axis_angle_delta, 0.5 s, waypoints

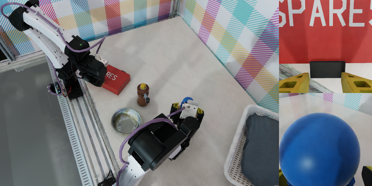R 425 -87 67, 64 73 -25, 75 -66 2, 79. L 113 220 59, 21 13 -97, 55 -83 1, 35. Camera 46 -413 865, 23 50 -83, 91 -42 0

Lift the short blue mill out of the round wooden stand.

right position: -0.3 0.2 -1.1; rotation: -0.29 0.92 0.26 1.9
left position: 0.5 0.0 -1.1; rotation: -0.54 -0.83 -0.13 1.3; gripper: 3.6
